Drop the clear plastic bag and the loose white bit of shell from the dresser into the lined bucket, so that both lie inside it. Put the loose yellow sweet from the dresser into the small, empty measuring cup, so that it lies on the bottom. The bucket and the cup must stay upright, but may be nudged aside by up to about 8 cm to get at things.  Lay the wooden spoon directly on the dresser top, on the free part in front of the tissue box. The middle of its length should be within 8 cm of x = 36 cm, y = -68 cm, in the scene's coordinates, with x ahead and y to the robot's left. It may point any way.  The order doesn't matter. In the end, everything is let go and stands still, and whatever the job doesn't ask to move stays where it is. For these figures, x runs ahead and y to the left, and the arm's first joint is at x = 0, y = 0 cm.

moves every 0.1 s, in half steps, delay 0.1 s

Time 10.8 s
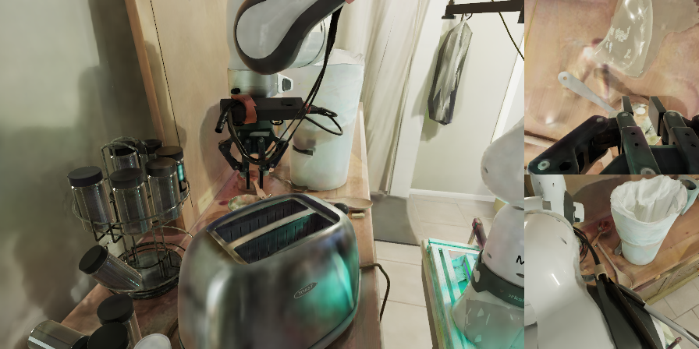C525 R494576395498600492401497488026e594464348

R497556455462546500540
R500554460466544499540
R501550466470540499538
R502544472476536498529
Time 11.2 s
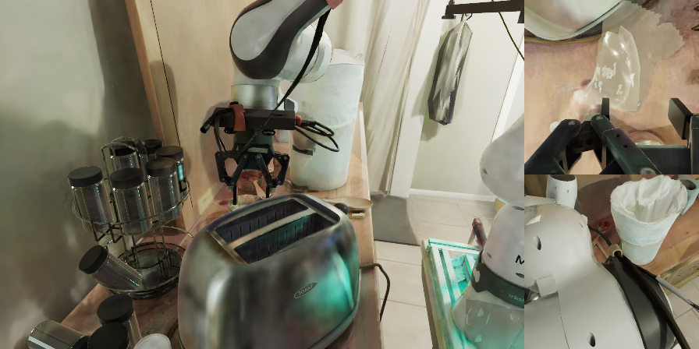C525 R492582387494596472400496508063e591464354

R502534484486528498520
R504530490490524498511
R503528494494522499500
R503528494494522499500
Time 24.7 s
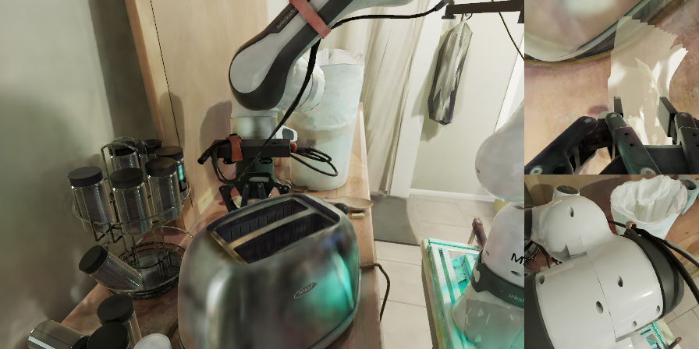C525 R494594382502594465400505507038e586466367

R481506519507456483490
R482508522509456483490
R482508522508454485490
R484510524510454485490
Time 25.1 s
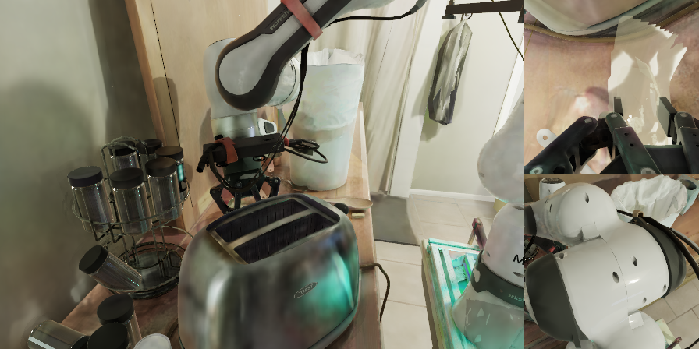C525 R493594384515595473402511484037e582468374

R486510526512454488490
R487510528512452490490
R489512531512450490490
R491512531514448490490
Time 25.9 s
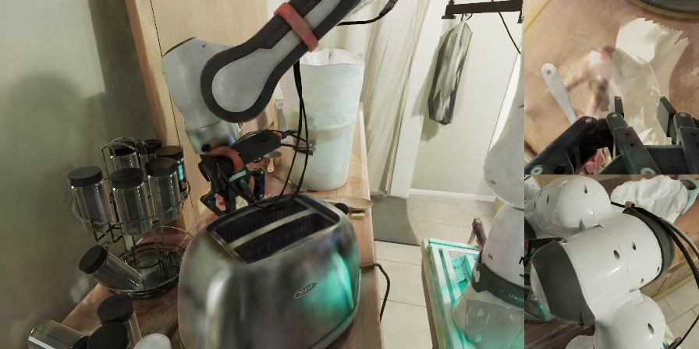C525 R491593390529596499421523444036e577471378

R495510534517446497490
R497510530512460498490
R504512527509472497490
R503512521504484499490
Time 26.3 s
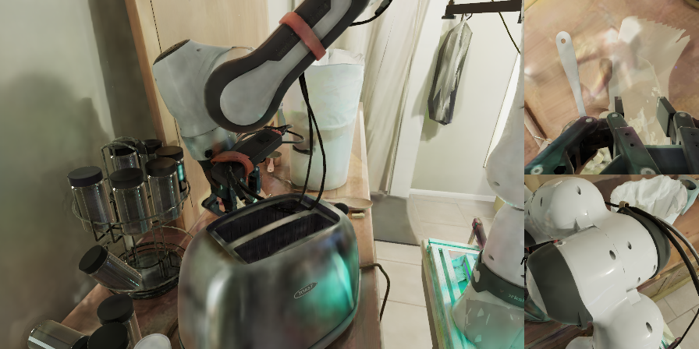C525 R491593393529595512435529430036e576471377

R503510519504488501490
R502510514504492501490
R502510514504494501490
R502510514504494501490
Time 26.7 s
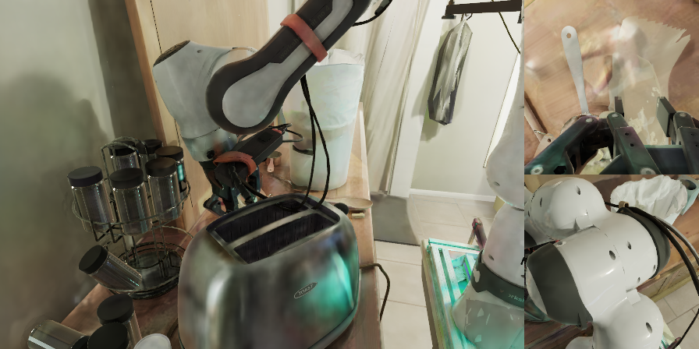C525 R491593393530595513438530428036e576471377

R500510514504494501490
R500510512
R501510508
R499510504
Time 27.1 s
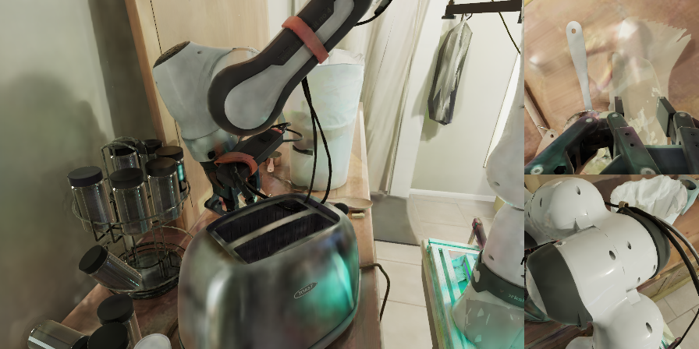C525 R491593395529594516439531427036e576471377

R500510502
R500510502
R500510502
R500510500
R500510500
R500510500
R502510500
R502510500
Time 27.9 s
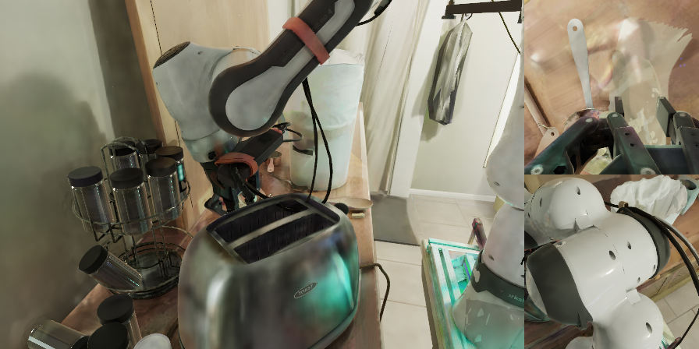C525 R491593395529594517440531427036e576471377

R502510500
R503510505
R507510509
R506510511
R507510509
R507510507
R505510505498500500540
R506510503498500500540
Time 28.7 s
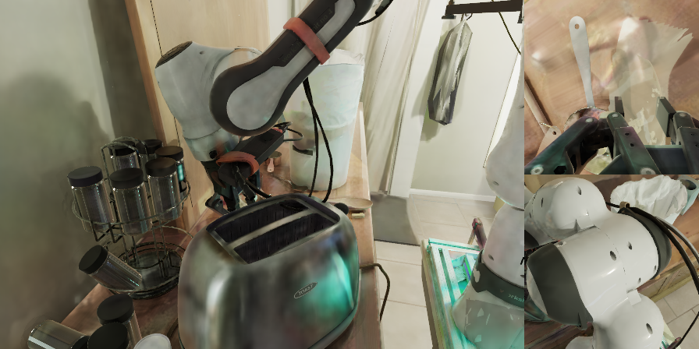C525 R491593396529594516440531427036e577471377

R506510503498502500540
R500504500498502502540
R490496498497502504534
R488494496498500502525
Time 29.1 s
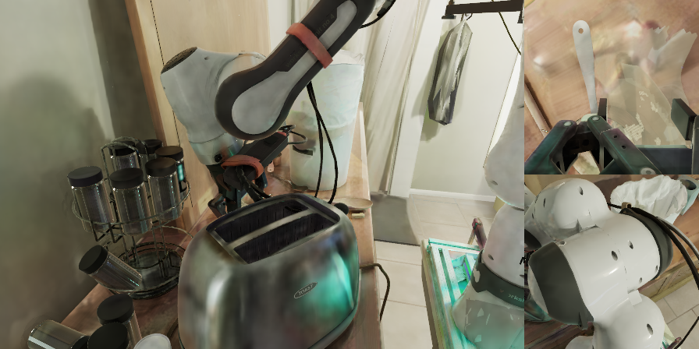C525 R493595397529594516440531427072e577471378

R489492494498500502515
R491492494498500502506
R492494497
R494496497
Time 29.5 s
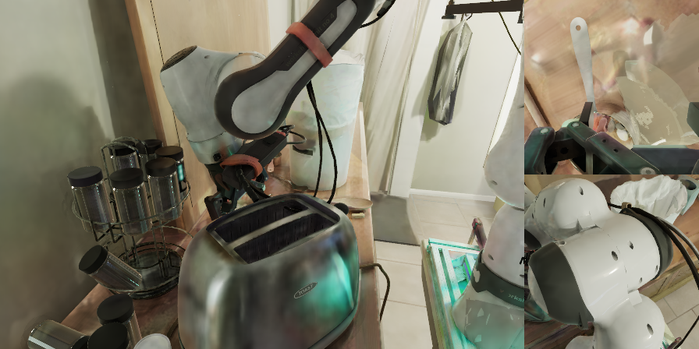C525 R492595397529594516440531426088e577471378

hold
hold
hold
R503500496
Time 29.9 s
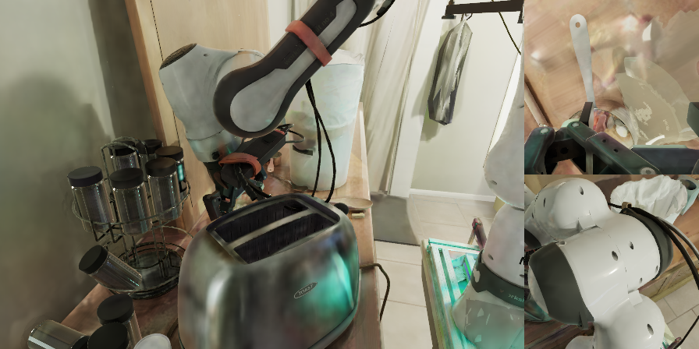C525 R492594397528595516439530426088e577471378

hold
hold
hold
hold
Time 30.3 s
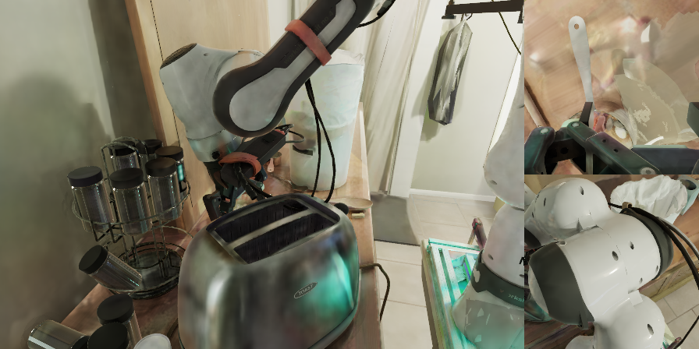C525 R492594397528595515439530426088e577471377

hold
R529488498498490500500
R555476499494480501500
R581466501494472501500
R601462512497466504478
R616462520501464504478
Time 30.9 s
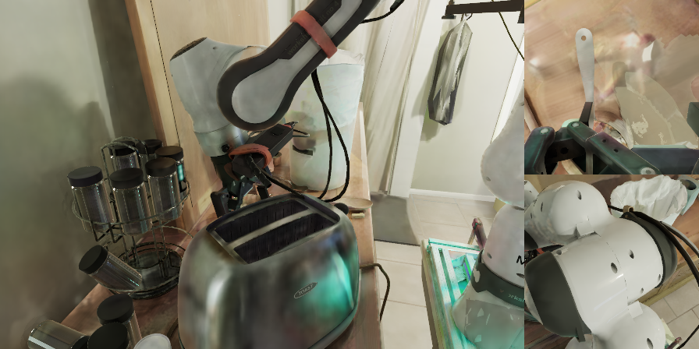C525 R496592394527596509446522419086e581468372

R617466527505464505482
R620474535507464507469
R619482543505464507478
R614486544503466509479
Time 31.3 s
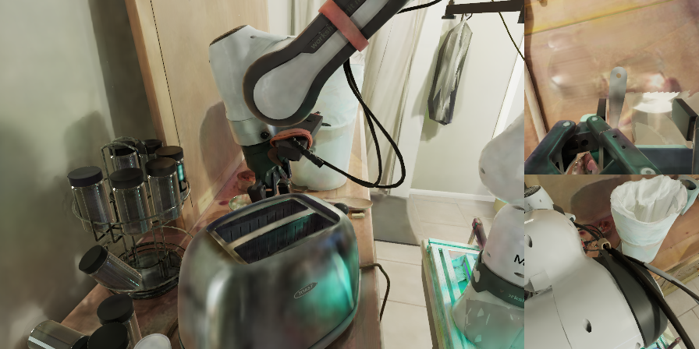C525 R510589396525597507462517409059e590464353

R611492544503466509467
R607496541500466510477
R606500537498464510478
R604504535496464510487
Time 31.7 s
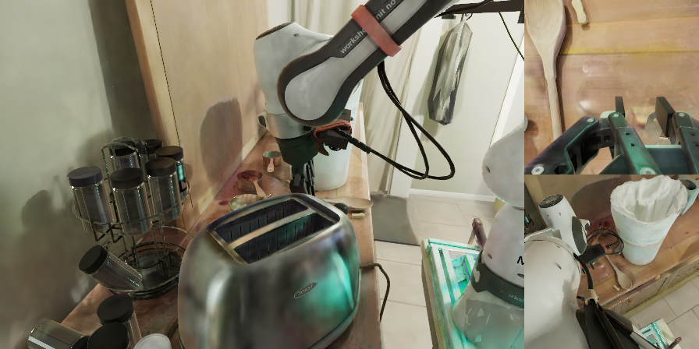C525 R526589401521597508477512403030e598465340

R602506534496464510500
R594506531497466508500
R570504521499476508500
R558506515501478508500
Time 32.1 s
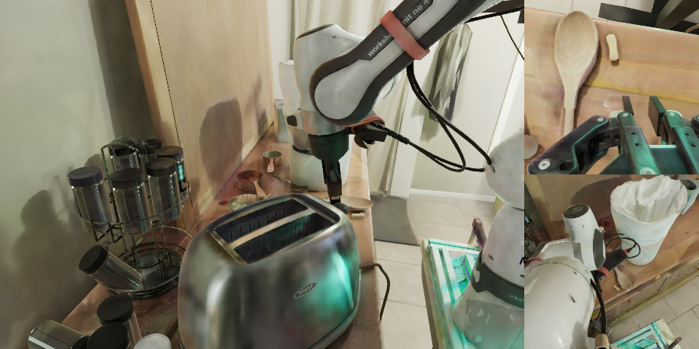C525 R540591407519598506494507400021e605466334

R546508513501480508500
R543510511501482508500
R539510510501486506500
R531508509501488506500
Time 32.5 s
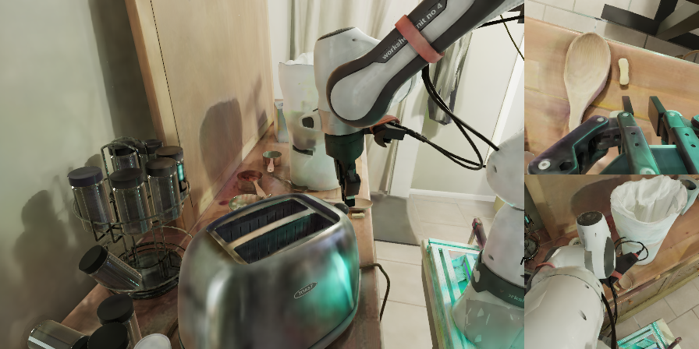C525 R547593409517598505503504400021e608467332

R525504508501488506500
R523504510503490507500
R521502509503490505500
R521504507503492505500
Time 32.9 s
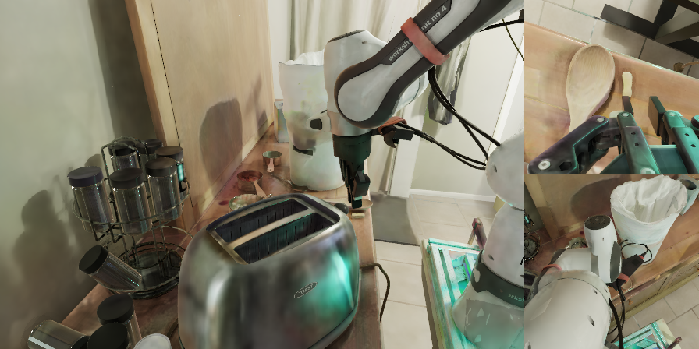C525 R551594410515599503508502400021e609467332

R521502507503492505500
R517502509505494505500
R511500508506496503500
R507498505506496503500
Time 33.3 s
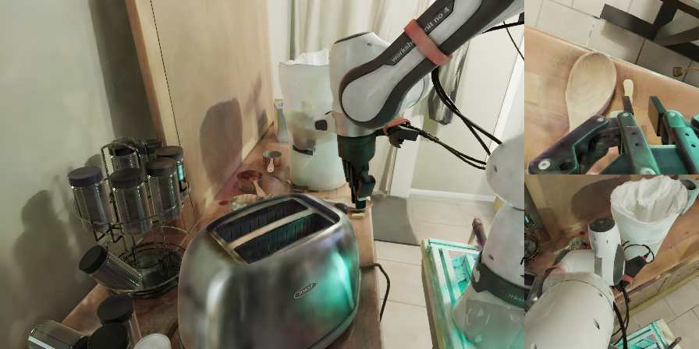C525 R553595410515599503511501401021e610467332

R505496505506498503500
R505496505506498503500
R505496505506498503500
R505496505506498503500
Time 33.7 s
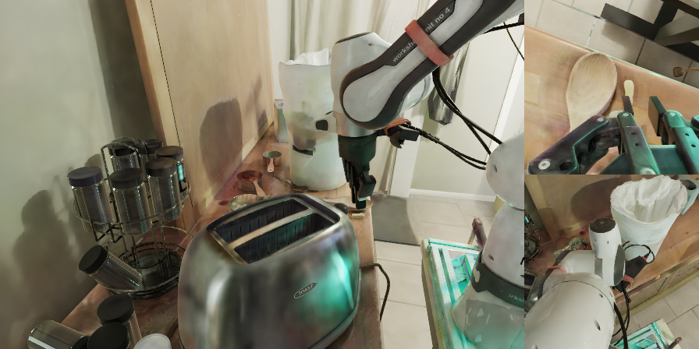C525 R553595410514599503511501401021e610467331

R506498503
R506498503
hold
hold
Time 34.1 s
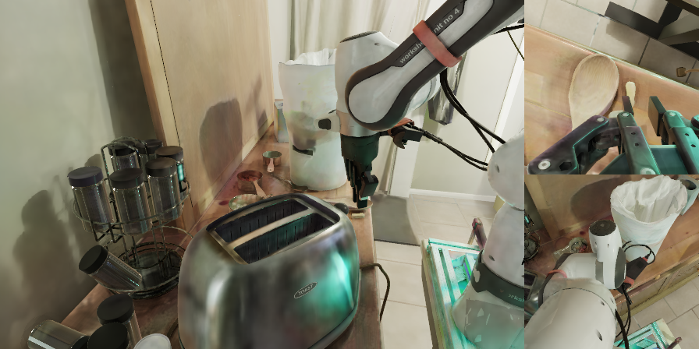C525 R553594411513599505512504401021e612467330

hold
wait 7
R498520502494504499500
R496534501492508501500
R496544501489510502500
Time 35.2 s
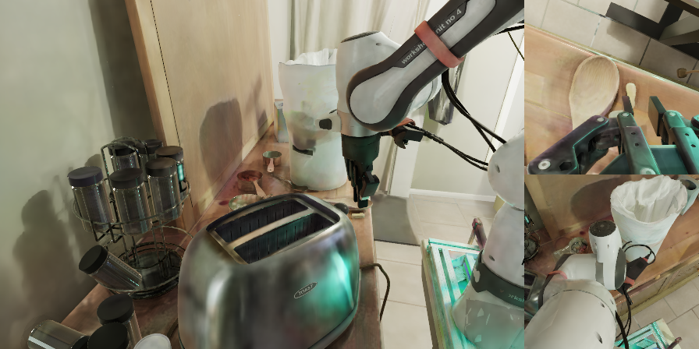C525 R554595411513599505512504401021e612467331

R496546501490510500500
R498542502492508501500
R498536502494506501500
R496530501
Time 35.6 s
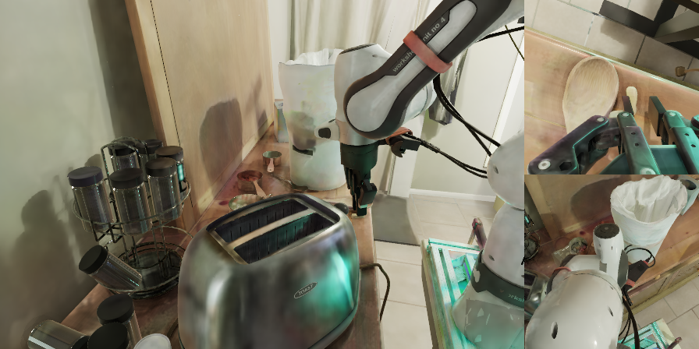C525 R554600411513599502510500400021e608465337

R498520502
R500520502
R500520502
R500518502
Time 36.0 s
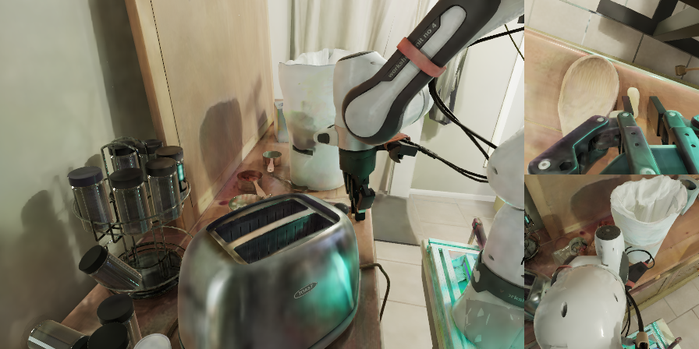C525 R553603411512599500510499400021e606465340

R502516502
R502514502
R500500500500500500500
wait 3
R502500500500502500479
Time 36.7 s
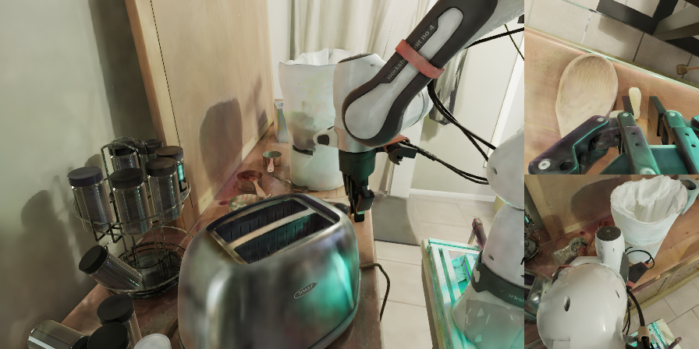C525 R553604411512599500509499400021e606464341

R506502501500502498479
R506502499500502498482
R506502499500502498492
R506502499500502498492
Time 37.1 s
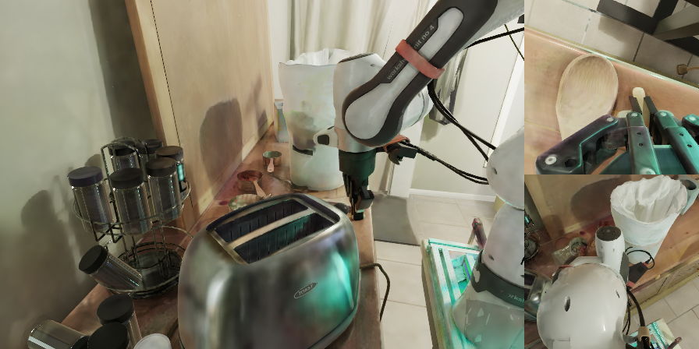C525 R553604411512599500509499400008e606464341

R506502499500502498492
R506502499
R506502499
R506502499
R504502499
R504502499
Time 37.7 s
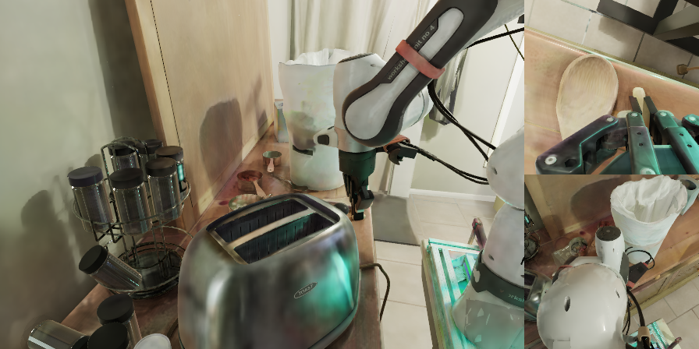C525 R553604411512599501509499400008e606464341

R504502499
R504502499
R504502499
R504502499
R504502499
R504502499
R480482489500504500492
R453464476500508500492
R428464470500510500492
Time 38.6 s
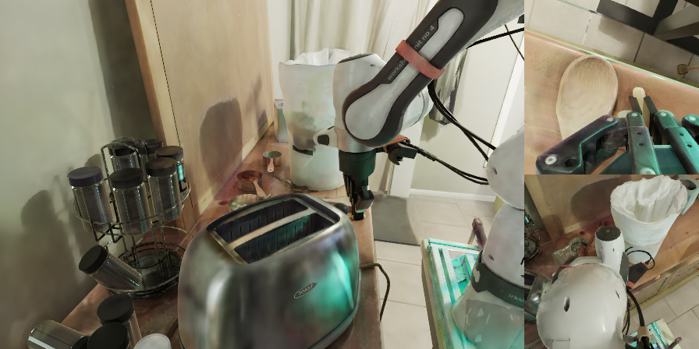C525 R553604411512599501507500400008e606464341

R408468469500510502492
R403476471497508504492
R419484473495506503492
R429498475493506505492
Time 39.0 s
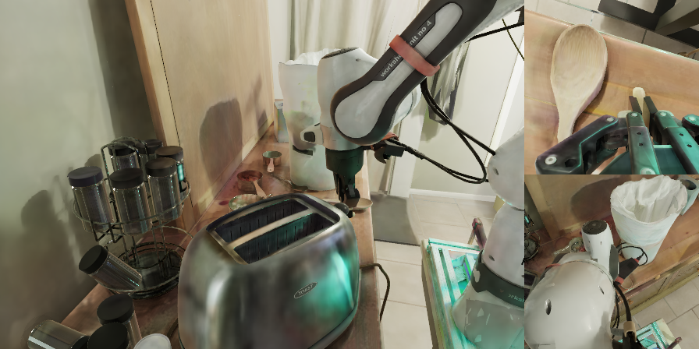C525 R545601408514599503504503400008e605464340

R437504478491506505492
R441508478491506505492
R442508481493504505492
R444508483495504505492
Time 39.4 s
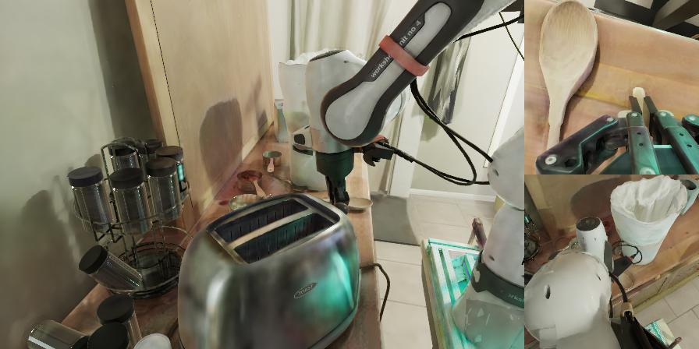C525 R540602406514599502501502400008e602464343

R445506487495502505492
R449504490497502506492
R454506495497502506492
R462508496497502506492
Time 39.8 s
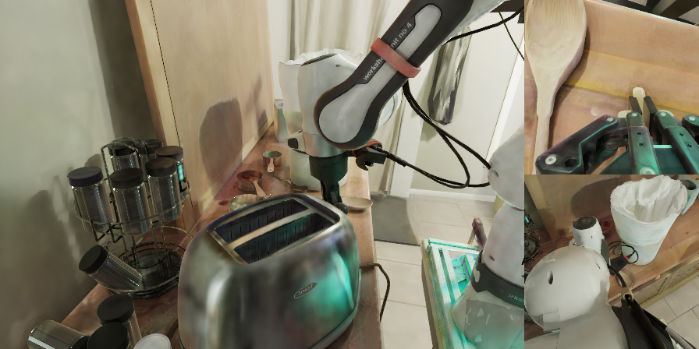C525 R537603405515599500500500400008e600464346

R466506499497500506492
R469502501499500506492
R469502501499500506492
R469502501499500506492
R469502501499500506492
R470502499499500506492
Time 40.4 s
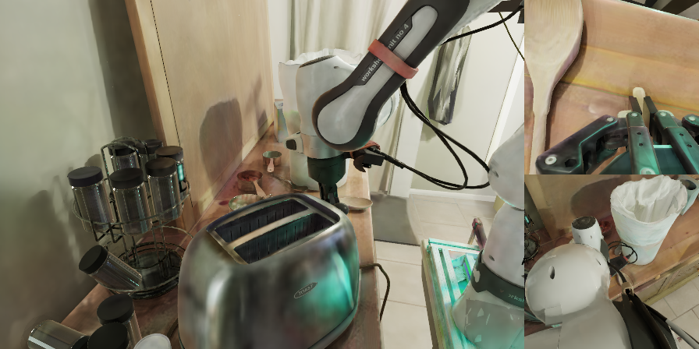C525 R536604404514599500499500400008e599464347

R474502500
R480502497
R486502496
R493502495
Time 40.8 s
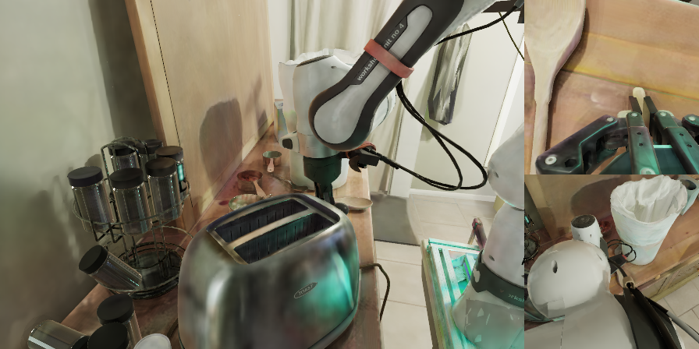C525 R533604405512599500499500400008e598463349

R497502495
R501502494
R501502494
R503502494
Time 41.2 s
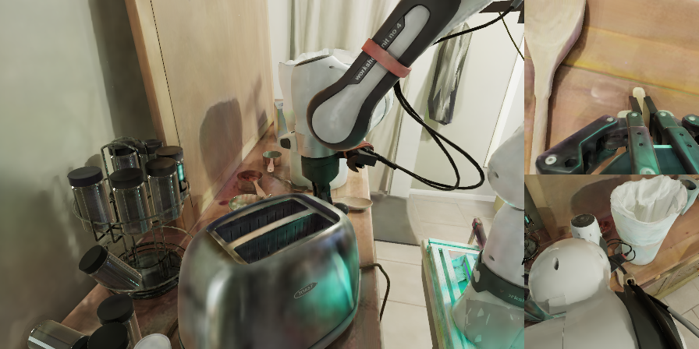C525 R532604405512599500499500400008e598463350

R503502494
R503502494
R503502494
R503502494
R503502494
R503502494
R503500494
R503498494
R503498494498500500514
R505498495498500500514
R505498495498500500513
R506500499
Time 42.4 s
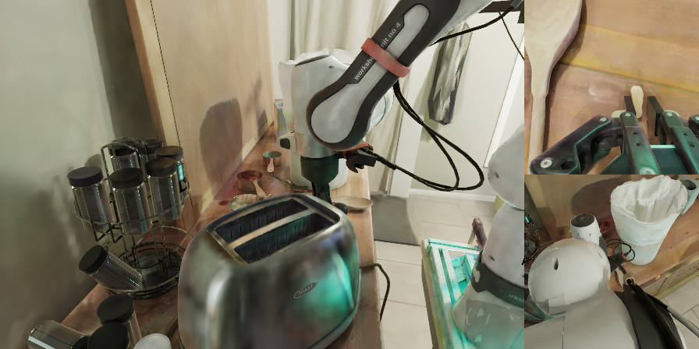C525 R532604404512599499499500400022e598463350

R508498501
R508498501
R508498501
R508498501
R508498501
R508498501
R508498501
R499456492499506496507
R493414483499514494507
R464410470501518494512
